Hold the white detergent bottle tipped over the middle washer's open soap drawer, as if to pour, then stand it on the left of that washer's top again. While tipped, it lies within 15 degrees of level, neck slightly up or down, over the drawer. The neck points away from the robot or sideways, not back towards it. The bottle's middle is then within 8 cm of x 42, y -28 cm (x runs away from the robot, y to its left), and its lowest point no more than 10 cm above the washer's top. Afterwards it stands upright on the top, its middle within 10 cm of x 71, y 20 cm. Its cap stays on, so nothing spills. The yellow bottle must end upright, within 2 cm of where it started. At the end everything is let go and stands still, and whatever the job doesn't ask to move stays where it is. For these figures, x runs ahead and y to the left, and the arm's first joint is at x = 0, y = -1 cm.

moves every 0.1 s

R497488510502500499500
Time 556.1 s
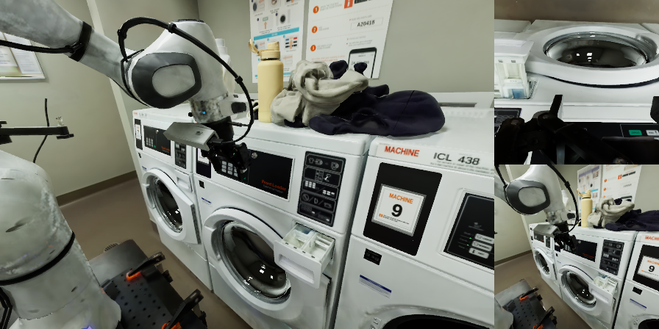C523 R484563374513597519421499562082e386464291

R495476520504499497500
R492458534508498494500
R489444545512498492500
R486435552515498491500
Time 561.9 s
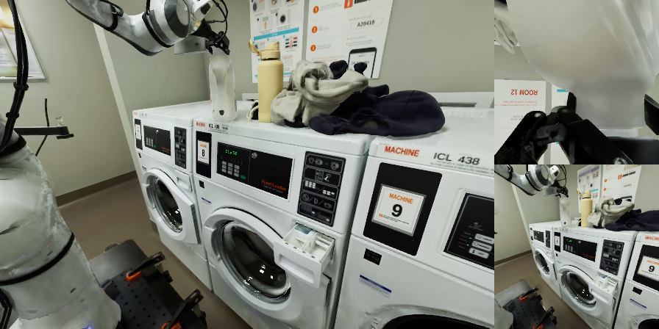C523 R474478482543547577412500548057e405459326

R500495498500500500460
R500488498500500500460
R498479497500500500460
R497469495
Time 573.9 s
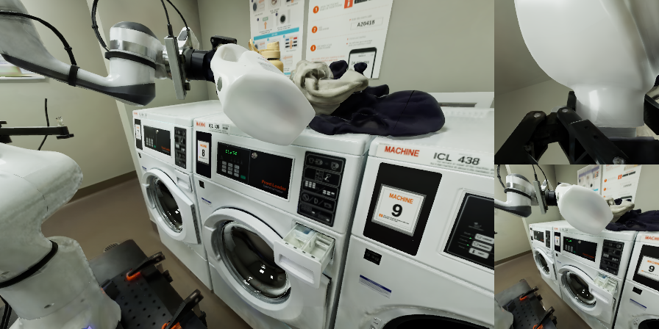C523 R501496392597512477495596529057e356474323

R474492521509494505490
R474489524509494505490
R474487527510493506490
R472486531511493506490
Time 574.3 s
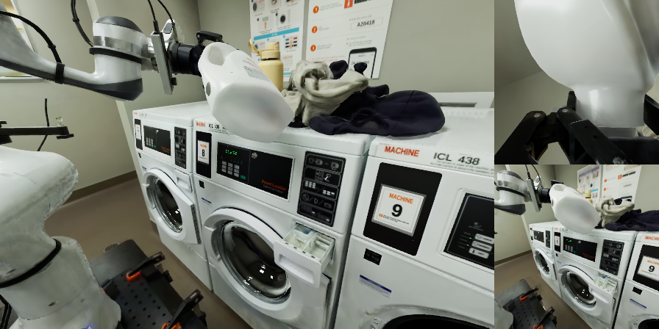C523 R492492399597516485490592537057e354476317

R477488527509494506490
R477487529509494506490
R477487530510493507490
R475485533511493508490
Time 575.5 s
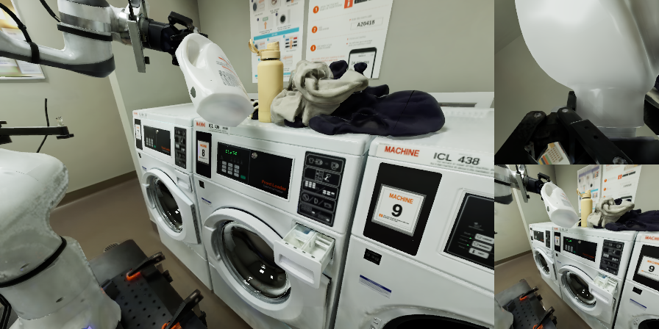C523 R469479423595527512471577557057e355475309

R489486554516487514490
R491486557517486515490
R495488553516487515490
R498489555517487517490
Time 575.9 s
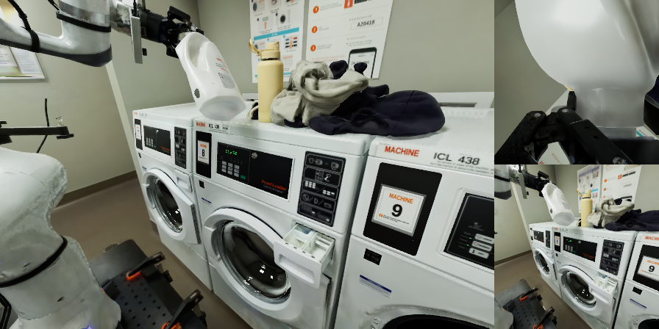C523 R464474435591533527458567561057e360471310

R501489557518486518490
R503491551516488517490
R507492553517487518490
R509492556518486520490
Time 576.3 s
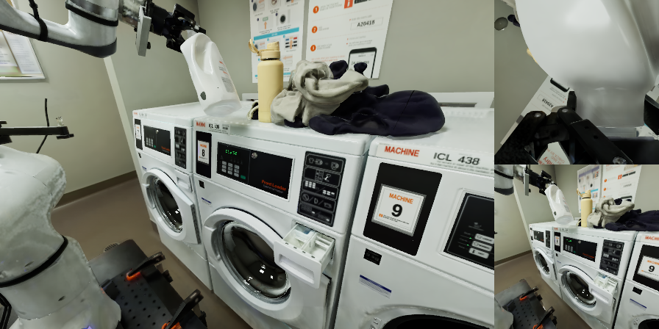C523 R463471447583538541444554563057e367467311

R509494547515488518490
R512495549515487519490
R515495552516486521490
R519495556517483523490
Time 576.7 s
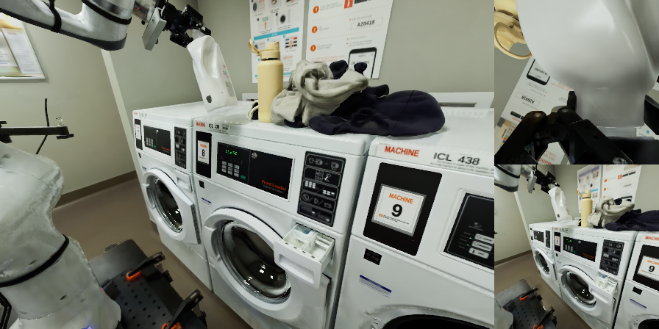C523 R464468457572542555431538561057e377463314

R524496559517482525490
R528500562516483524490
R530504564514485523490
R524506558511488519490
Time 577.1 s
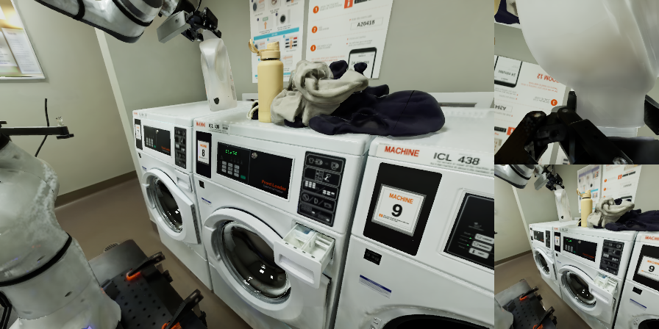C523 R470467466557546568418520554057e390460317

R522510559509491515490
R520513561508494512490
R515511551507496510490
R513517545506498509490
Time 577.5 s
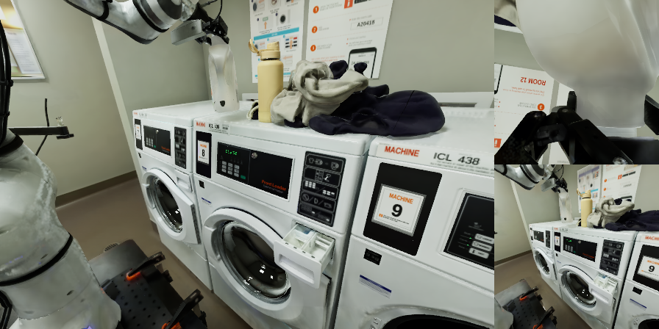C523 R475470478548548574414512549057e402459325

R512522539505499507490
R509523532505500507490
R506524527506500507490
R505518522506500508490
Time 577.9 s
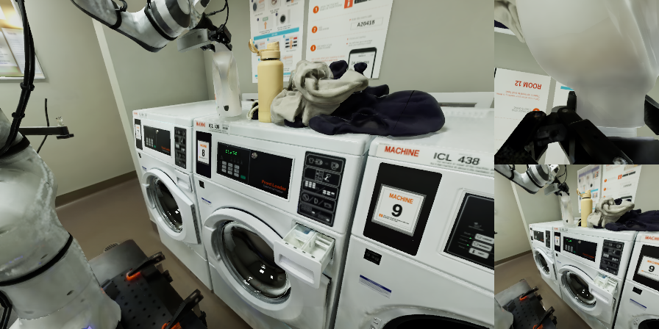C523 R477475483547548574413512547057e406460328

R504512519506501507490
R503509516506501507490
R502507515506501507490
R502507515506501507490
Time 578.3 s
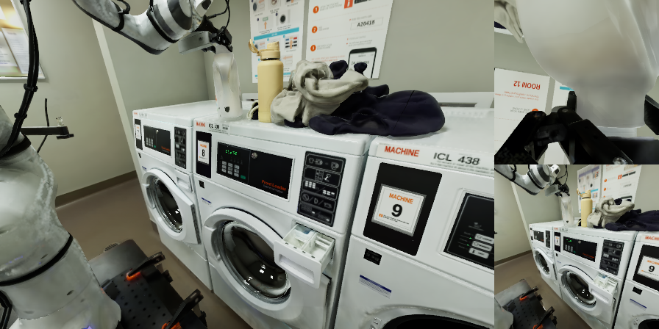C523 R477476484547548574413512547057e407460329

R502507514506501507490
R502508513505501507490
R502506511503501505490
R501501508502500503524
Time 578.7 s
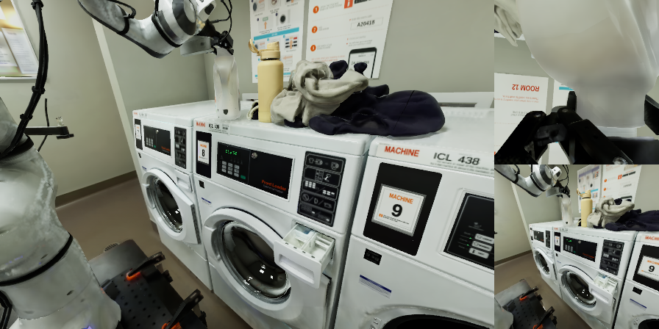C523 R478477486545547576413505549057e409460331

R500500504500500502524
R496498497500500501524
R494499490499500501518
R487495475497500501509
